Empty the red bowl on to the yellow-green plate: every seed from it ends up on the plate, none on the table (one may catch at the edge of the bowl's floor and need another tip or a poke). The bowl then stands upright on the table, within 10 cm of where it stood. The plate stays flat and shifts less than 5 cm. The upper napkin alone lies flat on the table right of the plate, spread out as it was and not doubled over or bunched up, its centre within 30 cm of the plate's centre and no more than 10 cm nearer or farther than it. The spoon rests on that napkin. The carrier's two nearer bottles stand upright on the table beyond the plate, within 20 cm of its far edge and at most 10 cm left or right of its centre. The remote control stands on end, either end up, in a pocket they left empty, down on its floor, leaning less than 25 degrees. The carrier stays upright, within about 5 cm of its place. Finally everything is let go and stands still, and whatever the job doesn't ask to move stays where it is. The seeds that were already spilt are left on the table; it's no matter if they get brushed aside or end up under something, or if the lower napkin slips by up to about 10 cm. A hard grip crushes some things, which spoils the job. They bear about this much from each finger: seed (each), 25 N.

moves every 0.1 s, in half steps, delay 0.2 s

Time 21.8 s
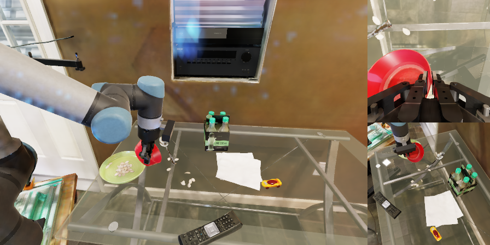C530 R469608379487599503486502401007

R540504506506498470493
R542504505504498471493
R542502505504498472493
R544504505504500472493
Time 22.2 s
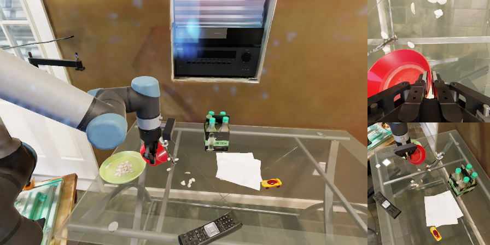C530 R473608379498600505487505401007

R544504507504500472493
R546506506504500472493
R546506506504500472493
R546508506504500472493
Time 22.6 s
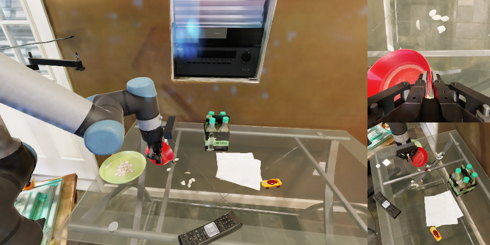C530 R479609380510599507488508401007

R546508504504500472493
R546508504504498472493
R546510504505498474493
R546510504503498475493
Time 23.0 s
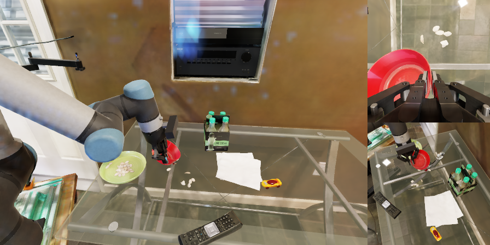C530 R485609381522597509488511401007

R546510504503500475493
R546512504503500475493
R546512504503500475493
R546514504505500474493
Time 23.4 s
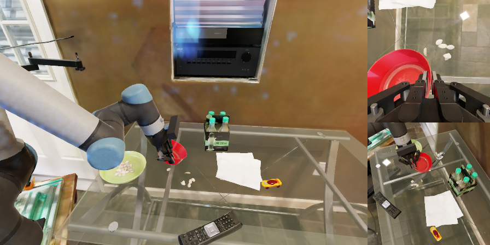C530 R491610381532594510490514401007

R546514504505500474493
R546514504505500474493
R546514504503500475493
R544516505503500475493
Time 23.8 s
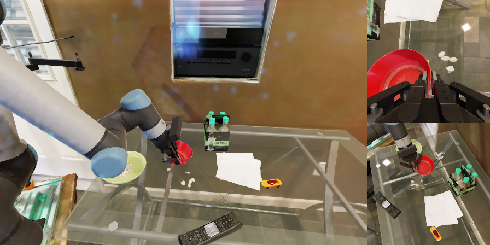C530 R497611382542590512492517402007

R544516505503500475493
R544516505503498475493
R544516505503498475493
R544516505503498475493
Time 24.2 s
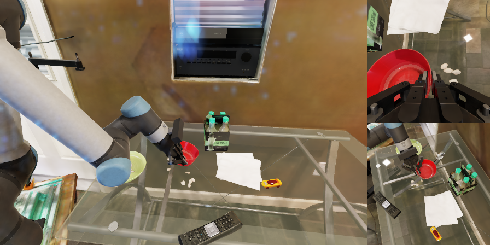C530 R504613382553584513494519402007

R544516505503500475493
R546514504505500474493
R546514504505500474493
R548514504505500474493
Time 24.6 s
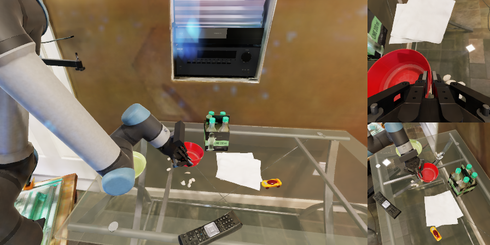C530 R509615383560579514496521402007

R546514504503500475493
R535522503502500481493
R525530503501500487493
R515532501501500494493
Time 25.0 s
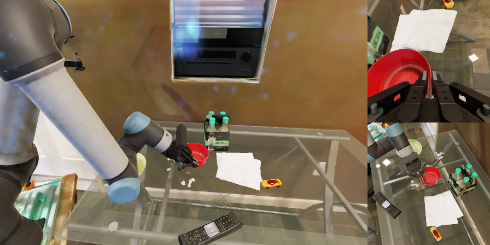C530 R515617383569571515498523403007

R506532501
R502528502
R500522502
R500514502
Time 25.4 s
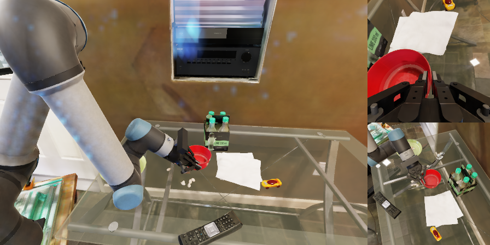C530 R516621383570569515499523403007

R500510502
R500506502500498498527
R500502502500498498527
R500502502500498498527
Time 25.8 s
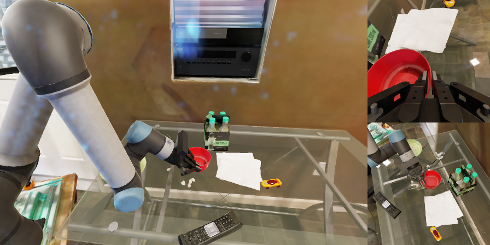C530 R516623383570569515498523403007

R500500502500500500527
R496486501502500500523
R494472499502500500507
R487438499
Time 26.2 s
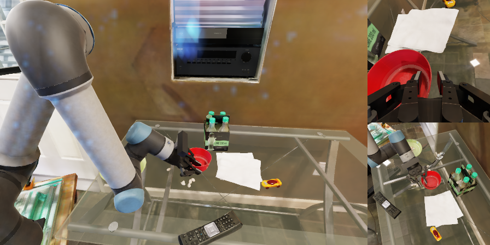C530 R517623383571569515499523403034

R481408498
R483372498504514507509
R485344497509528514508
R487324497513540522509
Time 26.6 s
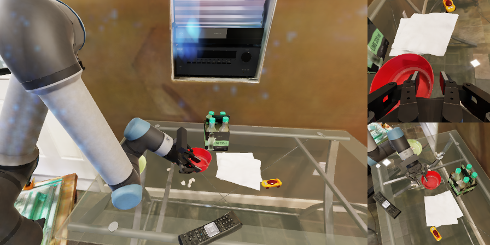C530 R516617383571569516499523403034

R489358498510534518509
R491350498513540522500
R491390498509528514500
R494422499506520511500
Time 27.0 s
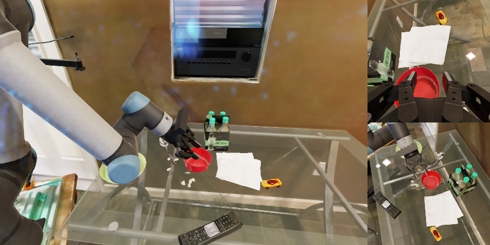C530 R515599383567573510485527405042

R496450499503512505500
R496472501503506503500
R498484500
R498490502
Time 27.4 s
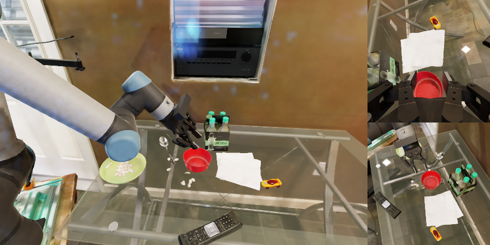C530 R514589383564577506474528408043

R498494502
R498496502
hold
hold
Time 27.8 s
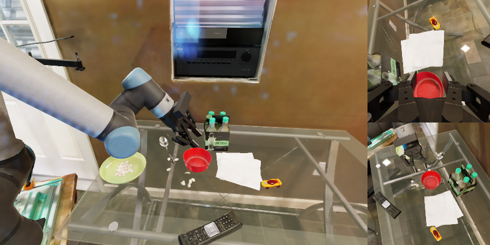C530 R514587383564577505473529408043

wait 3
R502504502
R510504508503504503500
R520506518508510509500
R533508532514518515500
R547510545521526522500
R558510559526534527500
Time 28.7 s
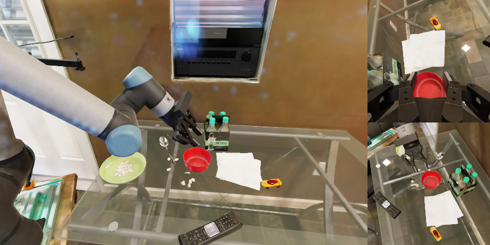C530 R515587384563577506471530409043

R564510570530542534500
R568510579531550538500
R568508588532556542500
R565506592531562547500
